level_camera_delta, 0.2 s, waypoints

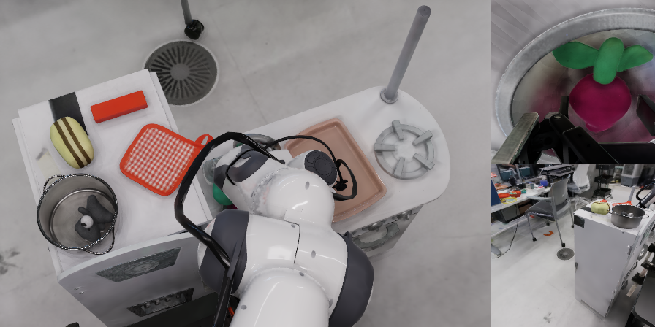R 16 1453 468, -33 94 5, -43 -11 -90, 69. Camera 1054, 0 93 38, 100 0 0

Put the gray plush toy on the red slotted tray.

R521444496500500501499
